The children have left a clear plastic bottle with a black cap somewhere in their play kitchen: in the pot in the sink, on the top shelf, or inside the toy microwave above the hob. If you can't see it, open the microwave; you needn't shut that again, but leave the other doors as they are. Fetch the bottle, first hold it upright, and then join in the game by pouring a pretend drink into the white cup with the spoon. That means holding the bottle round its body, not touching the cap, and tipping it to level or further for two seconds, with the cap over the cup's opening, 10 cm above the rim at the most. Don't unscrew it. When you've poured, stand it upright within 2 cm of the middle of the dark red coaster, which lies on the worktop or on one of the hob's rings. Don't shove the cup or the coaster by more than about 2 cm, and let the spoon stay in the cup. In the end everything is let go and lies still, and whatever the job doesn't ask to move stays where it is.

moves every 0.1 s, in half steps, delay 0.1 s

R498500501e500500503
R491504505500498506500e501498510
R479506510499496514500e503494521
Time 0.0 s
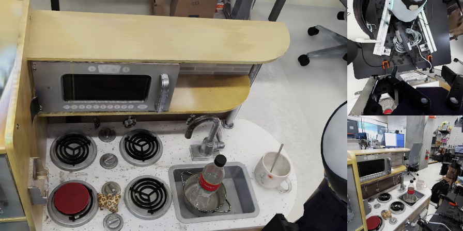C550 R566629287479593469403476494084e567530194

R465510517498492523500e505490536
R451514526499490533500e506486553
R444518539502488538500e508482570
R437520552503486546500e507482587
R433522564507486550500e507482603
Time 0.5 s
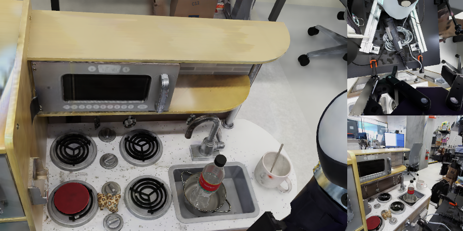C550 R557631289464588468409459489084e568528201

R430526575508488554500e503482616
R432530586512490556500e501486629
R435536596516494555500e498492637
R442542607520496554500e493500644
R450550616526500551500e488508651
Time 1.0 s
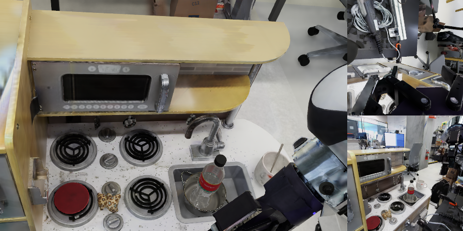C550 R544636300440574471427434482084e568526217

R460562625531504547500e484516655
R474574631536508541500e478526657
R489586637540512534500e475536657
R503598638544516526500e470546654
R520608639549518516500e463556649
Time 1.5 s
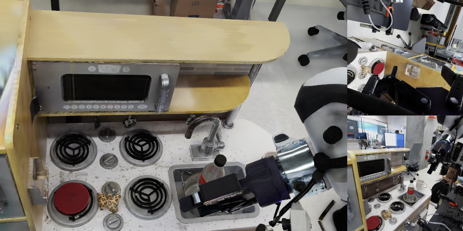C550 R537647320419558488447420470084e566529241

R535620637549518505500e456564644
R551628631551518495500e454574639
R564634625552518487500e450580631
R577636616553516478500e448586623
R586636605552514471500e447592613
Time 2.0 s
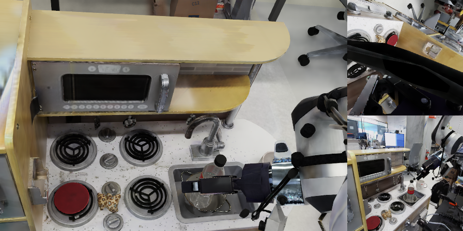C550 R543668342417554518445430455084e559539264

R597634596549512465500e445594601
R602628586547508459500e447596591
R605618575543506455500e448594580
R605608568540504452500e450592567
R602596559537502451500e452588558
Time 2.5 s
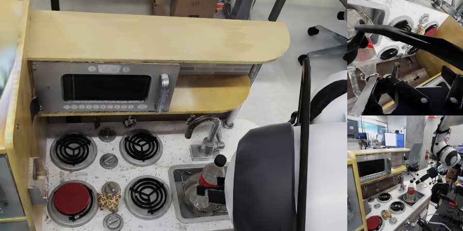C550 R560690356432560541429458444084e552554281

R596582552533500453500e456582549
R591570543528498457500e462576541
R581558538524498461500e465568533
R570546532521498466500e471558525
R556534528516498470500e476546518
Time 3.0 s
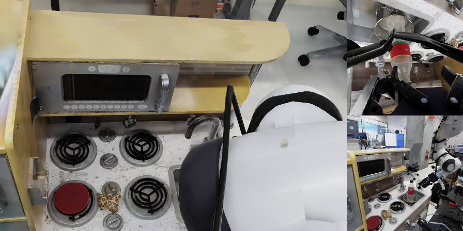C550 R576704363448566554421486440084e546567289

R540524521512498477500e482532513
R524512519508498485500e487520506
R516504515506498489500
R512500514506500492500
R512498514505500493500
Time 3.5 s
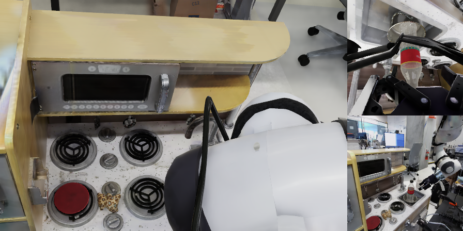C550 R581707364453568556421496439084e543572291

R511498512505500493500
R508500509503500495500
R505502506
hold
hold
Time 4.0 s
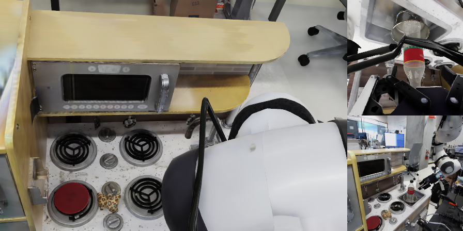C550 R582707366455568558421499439084e543572291

hold
hold
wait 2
R489514515
R478532533
R467548545
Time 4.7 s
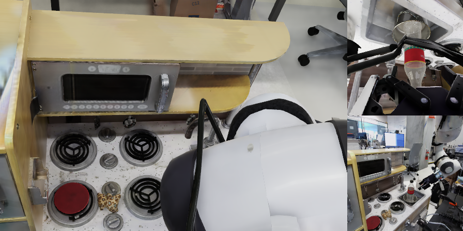C550 R582708367455568558421500439084e542573291

R461560550
R463562546
R469558543
R476550537495502504500
R481540533495504504500
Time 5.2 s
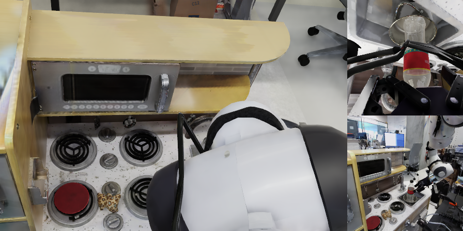C550 R575716374455568558422502437084e540581294

R487532527495504504500
R488524523497506505500
R493518517497506505500
R496512514497506505500
R498508510497504505500
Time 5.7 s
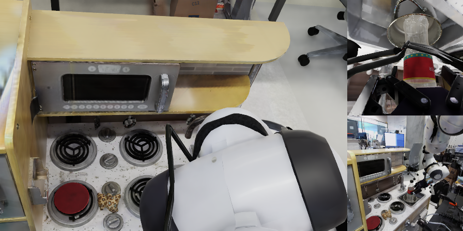C550 R573721378455568558422502437084e539586295

R499506508497504505500
R500504506497504505460
R501504504497506505460
R501502504497506505460
R500502503497506505460
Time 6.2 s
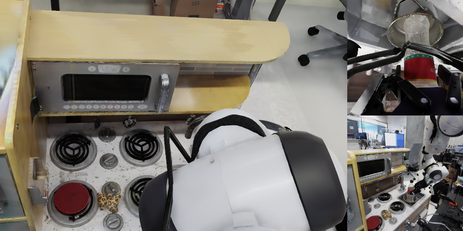C550 R573722379455569557422502437068e539587295

R500502503498504504460
R498502501498502504460
R499502498498500501460
R497502497498500501460
R496502495
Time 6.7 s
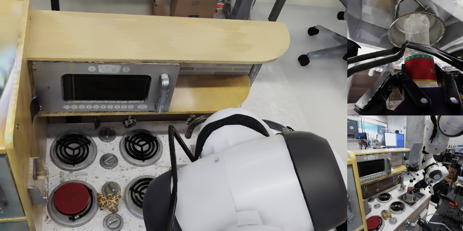C550 R573721380455568558421500439054e540587296

R496502495
R495502494
R495502494
R496502495
R496502495
R496502495
R496502495
R498502494
R498502494
R498502494
R498502494
R499502496
R500502494
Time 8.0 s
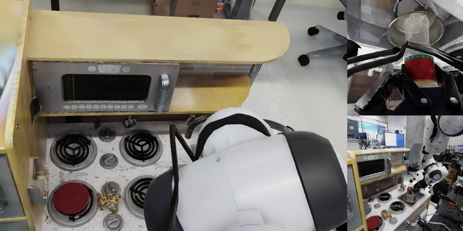C550 R573722380455568558421499439054e540586296

R500502494
R500502494
R500502494
R500502494
R502502496
R502502496
R502502496
R500488497
R500476500
R502450499
R503424500
R504388505
R505356512506504500490
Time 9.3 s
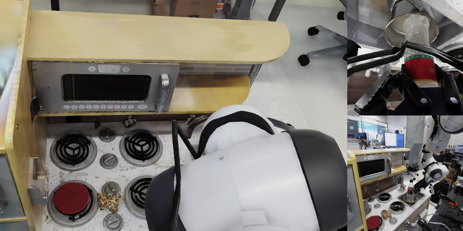C550 R572718378454570555422498437054e540582294

R510336515506508500490
R513330515507514502490
R530344522507528502490
R542362527507542502490
R560384535505554503490
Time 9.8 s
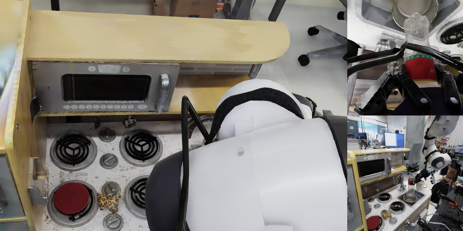C550 R575698381459570558418499443054e539569288

R572400543505564503490
R571412547508564503490
R566422546510562502490
R551434540510548502490
R539442538510536502490
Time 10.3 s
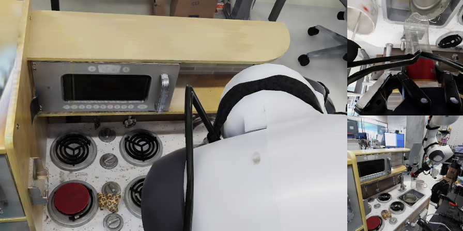C550 R587686385482572567403500474054e537561283

R525452534511524504490
R518458530511516504490
R514462525511510504490
R511464525510508502490
R511464525510508502490
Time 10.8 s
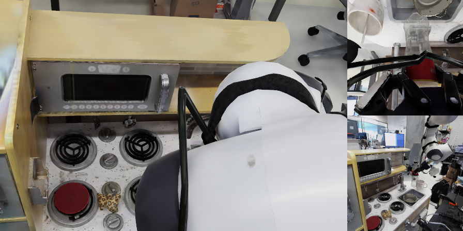C550 R590684387488572569401500484054e536561282

R510464523511508501490
R507468520510506502490
R503480513506502500490
R500490506
R498496501
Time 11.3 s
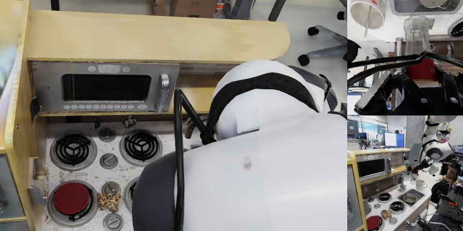C550 R591680390490569572401500487054e536561282

hold
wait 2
R500502500497502508490
R503504500490506516490
R506512500481512533490
R508518501473514545490
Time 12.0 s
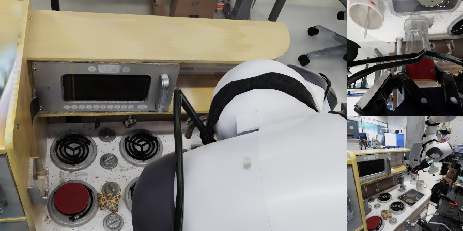C550 R591680390490570571401496490054e536561282

R510522502469516553490
R513524502468518557490
R510526502468518560490
R508528501465518560490
R507532502463518561490
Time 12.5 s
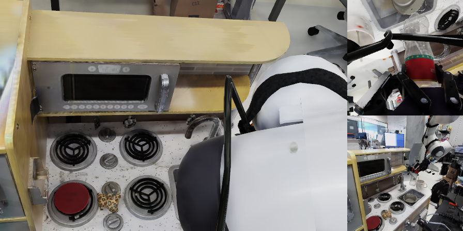C550 R593682390473575561407463505054e545561285

R508538501462518560490
R508546501461518558490
R510554499458518558490
R510556499458518558490
R510558499458516558490
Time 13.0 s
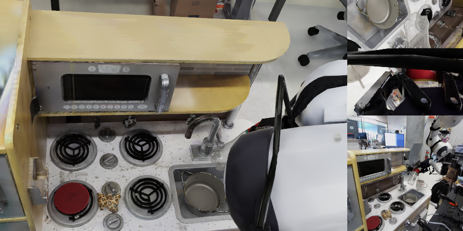C550 R595683390452570552430433526054e557566290

R510556496458516558490
R510556496456516559490
R510556496456514559490
R509554495456514559490
R509554495456514559490
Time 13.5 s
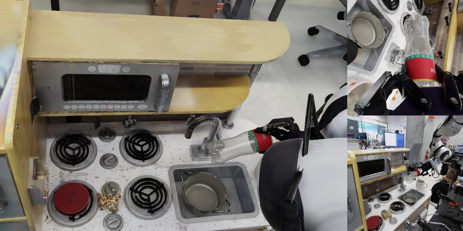C550 R597687391434559547463420548054e570577294

R508554493455514561490
R506550495459512557490
R506548495464510553490
R502540496472506541490
R500534497477504531490
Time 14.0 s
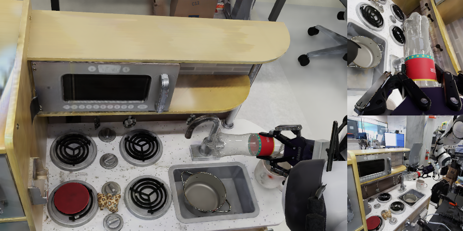C550 R599691391421543544495425566054e583588296

R496528498484502522490
R493522498488500513490
R492520497491498511490
R492520494492498509490
R493520492492498509490
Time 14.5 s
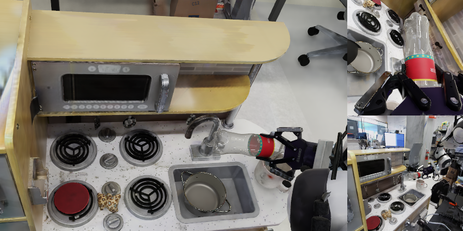C550 R599693391419539543502428570054e586594296

R496520493494498508490
R499516493495498504490
R500508497
hold
R498496501
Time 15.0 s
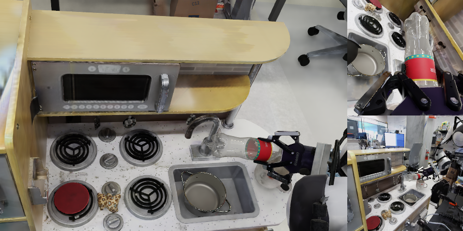C550 R599696390417538541504431572054e588597296

R498494501
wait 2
R499500496
R499500496
R499500496
R499500496
R499500496
R499500496
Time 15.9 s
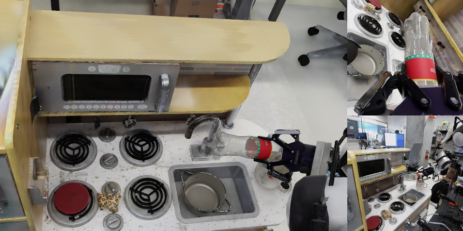C550 R599695391417538541504430572054e588597296

R499500496
R499500496
R499498496
hold
hold
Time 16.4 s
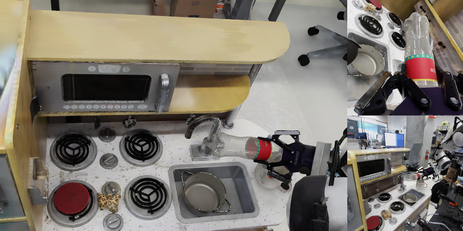C550 R599696391417538541504431572054e588597296

hold
hold
hold
hold
R503504500
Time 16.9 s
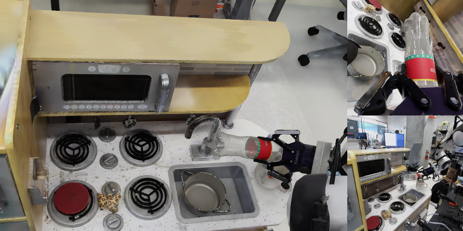C550 R598695390417538541504431572054e587596296

R503504500
R503504500
R501504502
R501504502
R501504502
